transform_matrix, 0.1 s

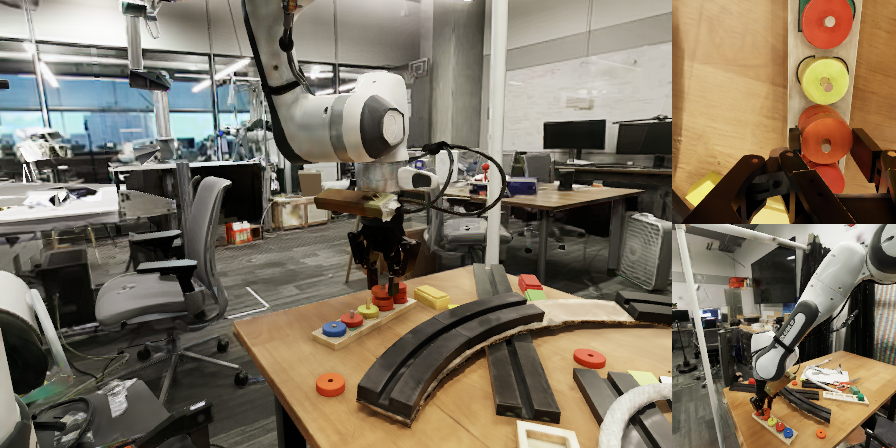R 550 164 52, 0 0 -100, -11 99 0, 37. Camera 68 -301 305, 62 76 -21, 77 -64 -2
matrix: -0.994 -0.113 -0.003 0.550 -0.113 0.994 -0.001 0.164 0.004 -0.001 -1.000 0.052; gripper: 0.037

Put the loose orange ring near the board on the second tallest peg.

matrix: -0.993 -0.114 -0.013 0.548 -0.114 0.994 -0.001 0.164 0.013 0.000 -1.000 0.055; gripper: 0.052
